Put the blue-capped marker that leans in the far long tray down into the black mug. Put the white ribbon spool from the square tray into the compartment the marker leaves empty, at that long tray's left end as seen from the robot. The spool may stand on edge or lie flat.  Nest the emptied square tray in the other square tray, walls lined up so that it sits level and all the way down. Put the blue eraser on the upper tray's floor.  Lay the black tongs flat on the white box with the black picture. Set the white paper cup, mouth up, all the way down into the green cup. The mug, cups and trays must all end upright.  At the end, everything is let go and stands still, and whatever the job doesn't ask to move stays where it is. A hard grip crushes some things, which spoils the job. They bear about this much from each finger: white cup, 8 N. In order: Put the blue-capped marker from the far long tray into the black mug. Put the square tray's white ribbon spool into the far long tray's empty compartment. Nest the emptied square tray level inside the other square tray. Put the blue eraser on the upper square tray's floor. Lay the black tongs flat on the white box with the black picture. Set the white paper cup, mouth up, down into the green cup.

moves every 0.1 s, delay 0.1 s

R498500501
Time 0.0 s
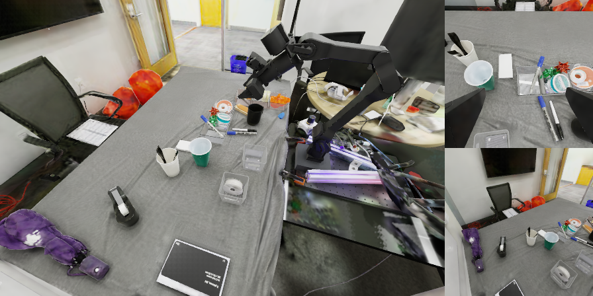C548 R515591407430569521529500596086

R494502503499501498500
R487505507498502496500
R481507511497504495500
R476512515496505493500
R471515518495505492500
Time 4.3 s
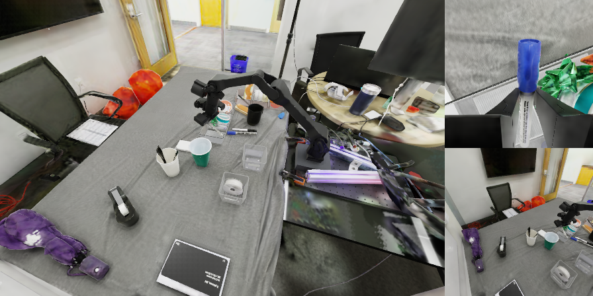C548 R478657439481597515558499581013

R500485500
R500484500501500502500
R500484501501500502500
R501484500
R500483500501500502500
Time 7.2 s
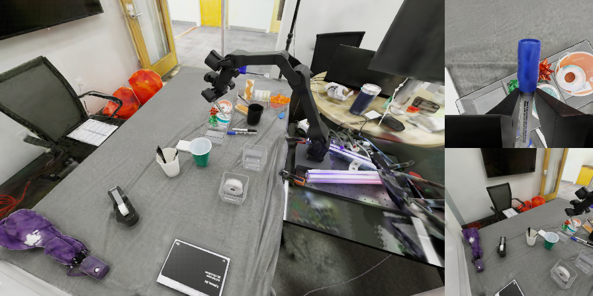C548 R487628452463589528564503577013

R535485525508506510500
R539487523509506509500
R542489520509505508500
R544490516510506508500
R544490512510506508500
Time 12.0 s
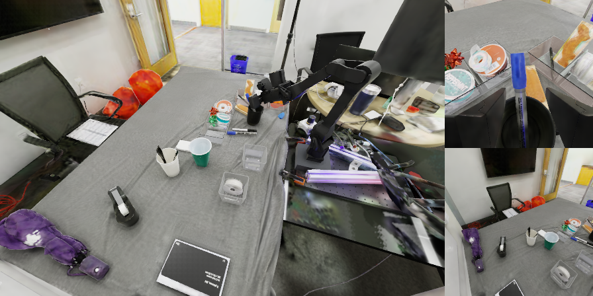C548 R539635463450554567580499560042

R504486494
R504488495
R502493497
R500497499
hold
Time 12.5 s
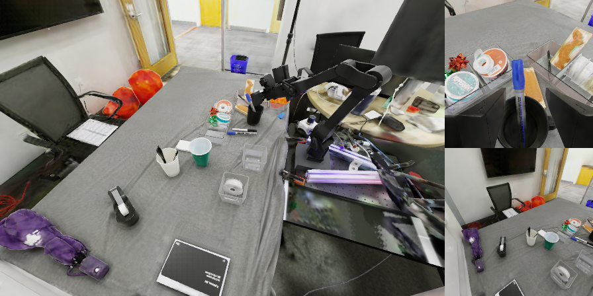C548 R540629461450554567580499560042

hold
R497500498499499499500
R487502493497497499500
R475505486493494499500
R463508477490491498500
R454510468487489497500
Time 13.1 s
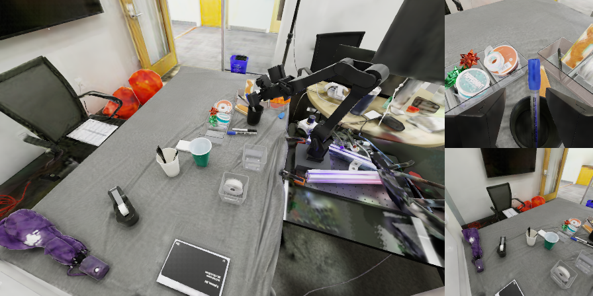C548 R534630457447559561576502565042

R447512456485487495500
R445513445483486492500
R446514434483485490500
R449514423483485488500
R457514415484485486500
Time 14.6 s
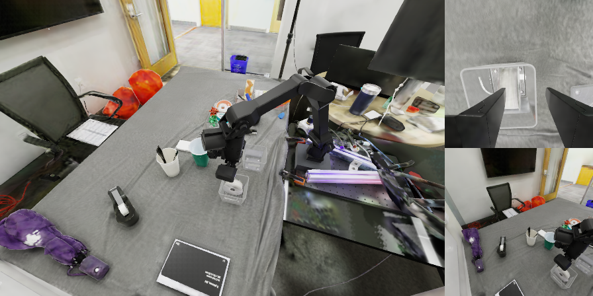C548 R505644348495600499529503596042

R511501481501498495500
R504500493
hold
hold
hold
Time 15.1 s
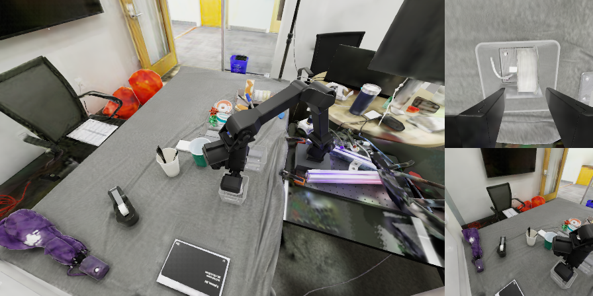C548 R509644342501600500526499597042

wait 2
R499506502
R498512503500499500500
R498515504
R498513503
R499513501
R499514500
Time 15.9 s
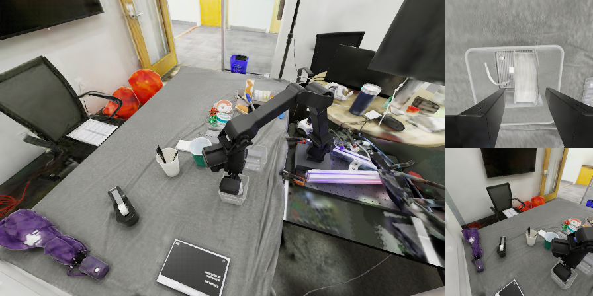C548 R508649343501600500526500597042

R500516500
R500514500
R500510500
R501507500
R500502499500499501478
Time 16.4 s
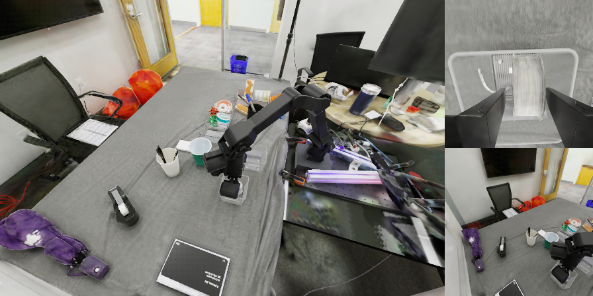C548 R508655343501600500526500597042

R500501500500499500478
R500499500500500500491
R500500501
hold
hold
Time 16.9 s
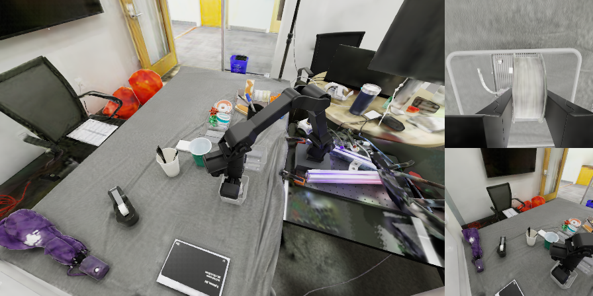C548 R508656343501600500525500597024

R501493500500500500506
R501488500
R500485500
R500485501
R500484501
R500484500
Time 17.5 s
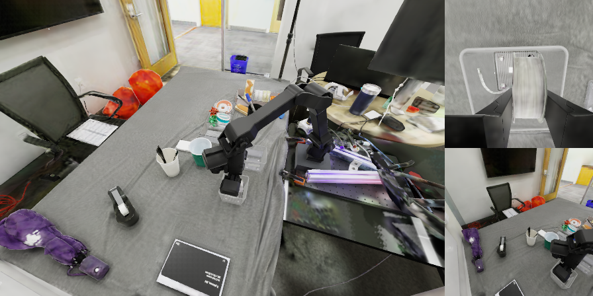C548 R508651343501600500525500597024

R500485500
R500485501
R500485500
R501485500
R500484500
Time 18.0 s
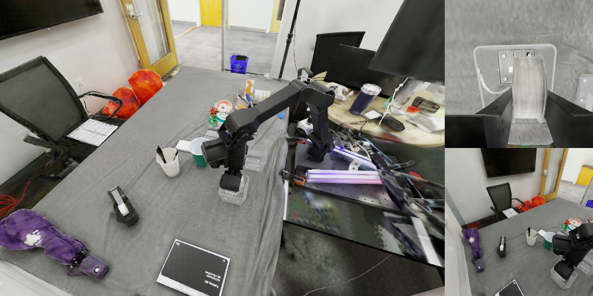C548 R508643343501600500525500597024

R499484500
R500485501
R500485501
R501484500
R500490500
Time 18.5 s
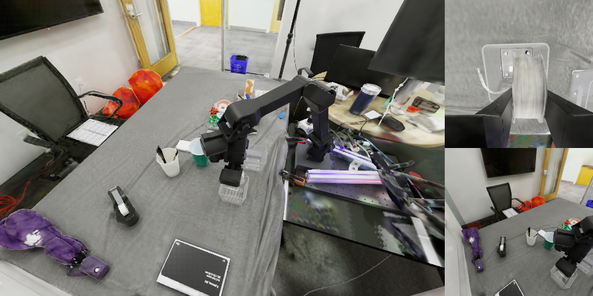C548 R508635343501600500525500597024

R500496500
hold
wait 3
R495498509
R483492534500500502500
R472486566500500504500
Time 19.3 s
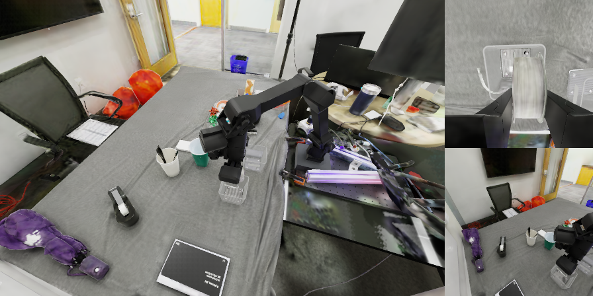C548 R507633346501600500525500597024

R471482589500499505500
R478482596501499505500
R488484585502499504500
R495489557501499503500
R499495523
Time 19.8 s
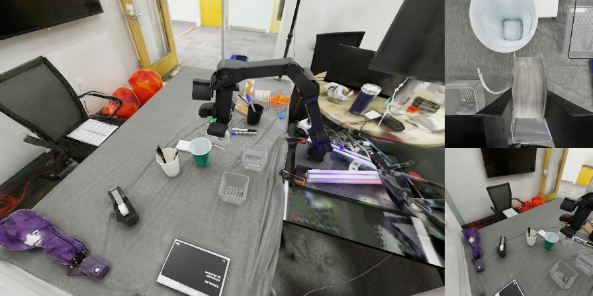C548 R496625386494600500524502597024

R500500503
R500500498
hold
hold
hold
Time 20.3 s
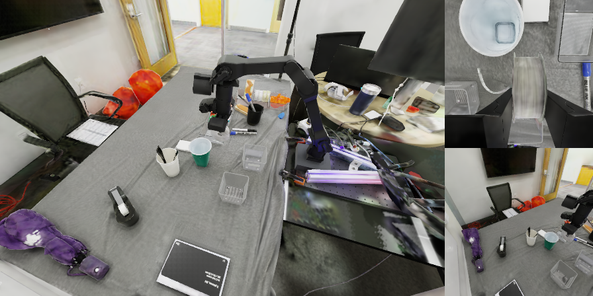C548 R496624389493600499523502597024

hold
R495503510
R485513537502500501500
R478522570503500503500
R479529589503500503500
R487528588503500503500
R495520562503499502500
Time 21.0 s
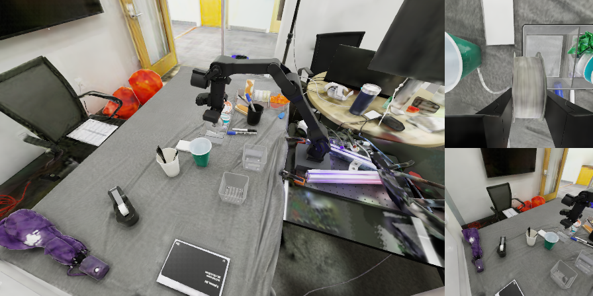C548 R488634416490599502524501597024

R499509526
R499501503
R499499498
hold
hold
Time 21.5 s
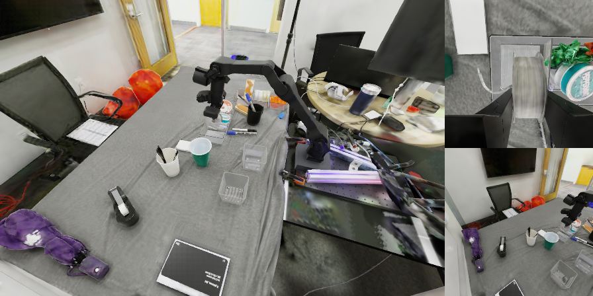C548 R487638427489599503523500597024

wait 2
R500506502
R499511504500501501500
R500515505
R499514505500501502500
R499508503
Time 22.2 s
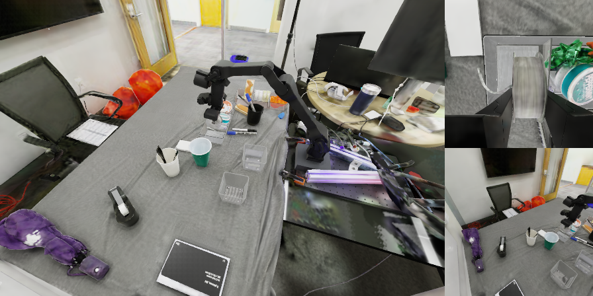C548 R487642428488599503524500597024

R499509501
R499510501
R500515500
R500515500
R500515500
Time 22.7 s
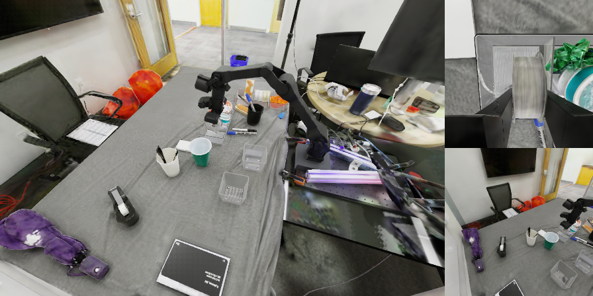C548 R487648429487599503524500597024

R499514499
R500514500
R500513500
R500508500
R500505500
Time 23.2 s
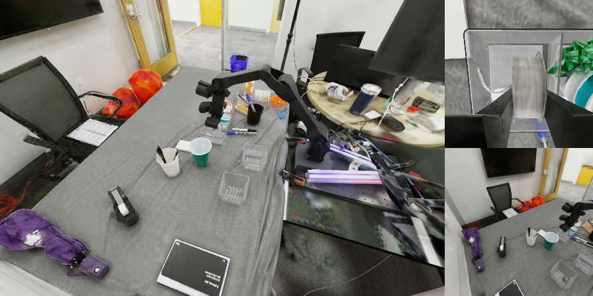C548 R487655429487599503524500597024

R500504500
R500503500500500500514
R500501500500500500513
R500500500500500500508
hold
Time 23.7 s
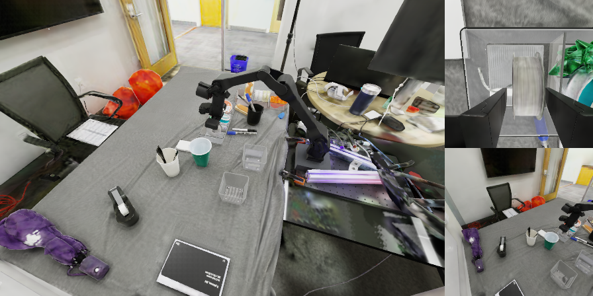C548 R487656429487599503524500597039

hold
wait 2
R500494500
R500488499
R500485500
R500484500
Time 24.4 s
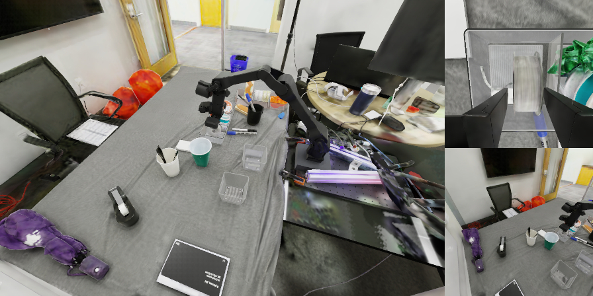C548 R487653429487599503524500597038

R500484501
R500484500
R500490500
R500497499
hold
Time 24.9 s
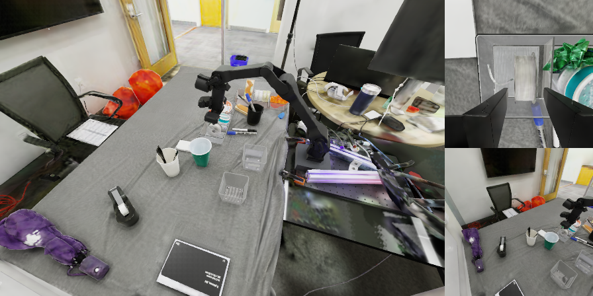C548 R487647429487599503524500597038

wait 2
R500498490
R501490463498500499500
R505484428495499499500
R514479402493498498500
R528479391492498497500
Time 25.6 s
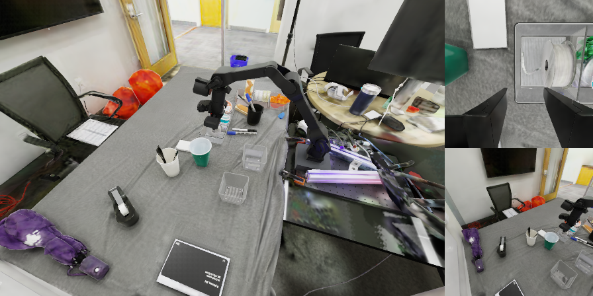C548 R488643415488599501524502597038

R541480396493499496500
R548484411494499496500
R545490434495499496500
R531495461497499497500
R513498485
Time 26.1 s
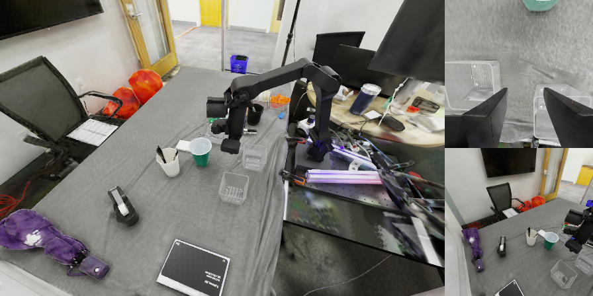C548 R507634369494599491522510597038

R502499498
hold
hold
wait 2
R499511485499500499500
R501534458498500497500
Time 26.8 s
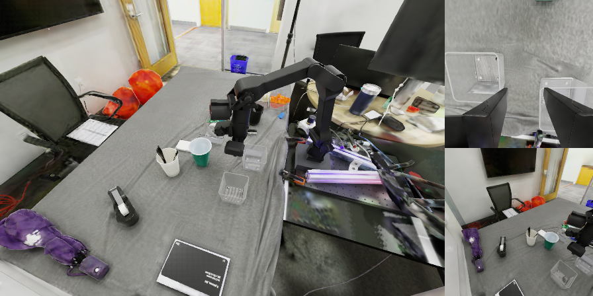C548 R510634365495599490522511597038

R504541451498499496500
R503524473
R499505494
hold
hold
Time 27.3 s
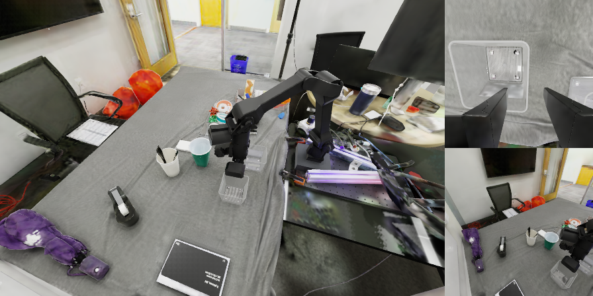C548 R512645352498599488522512597038

hold
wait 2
R500506501500500500485
R500512501500500501485
R500516500
R500516500500500500505
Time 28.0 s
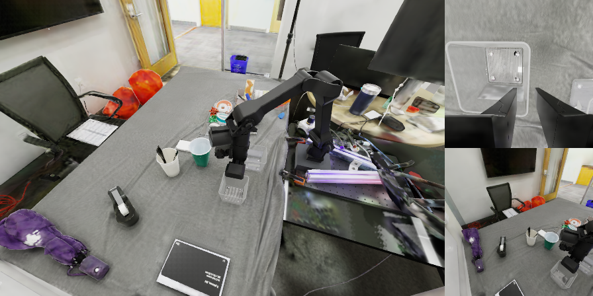C548 R511647352497599488522512597022

R500516500
R500512500
R500508500
R500504499
R501504500500500500475
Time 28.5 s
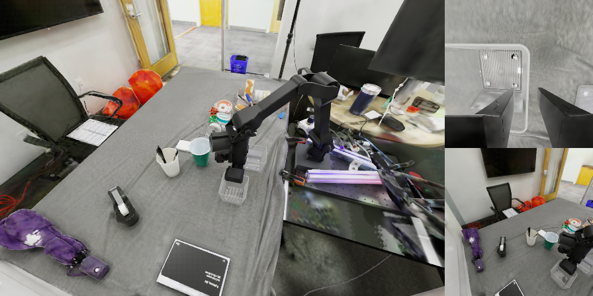C548 R511653352497599488522512597024

R501502500500500500475
R500501500500500500490
hold
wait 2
R500494500
R500488501
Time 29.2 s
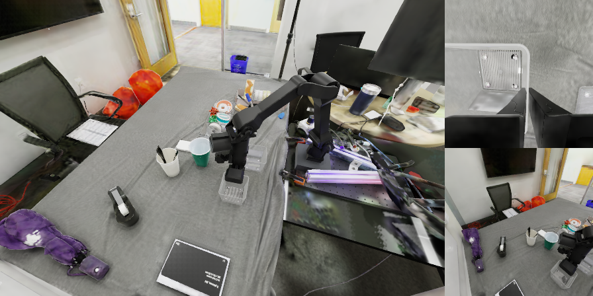C548 R511653352497599488522512597001

R501485500
R501484500
R500484500
R500484499
R501484499
